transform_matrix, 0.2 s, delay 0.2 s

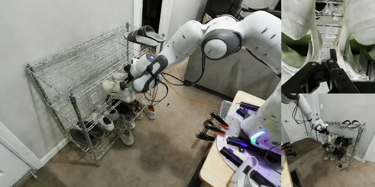R 787 74 -38, 57 1 -82, -9 99 -5, 37. Camera 220 673 661, 42 -58 -70, -79 -61 4
matrix: -0.814 -0.087 0.574 0.787 -0.102 0.995 0.006 0.074 -0.572 -0.054 -0.819 -0.038; gripper: 0.037

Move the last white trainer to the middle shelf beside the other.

matrix: -0.823 -0.089 0.561 0.729 -0.106 0.994 0.002 0.072 -0.558 -0.058 -0.827 0.022; gripper: 0.036
